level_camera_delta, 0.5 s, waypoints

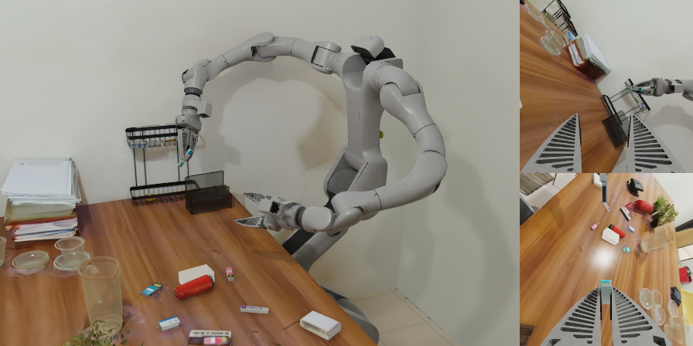R -274 639 1929, -7 77 -63, -62 -53 -58, 15. L -54 717 1633, -73 16 66, 29 -81 52, 81. Camera 932, 0 34 94, 100 0 0

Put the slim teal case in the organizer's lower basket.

R476513615545493541496 L574547373447525478499
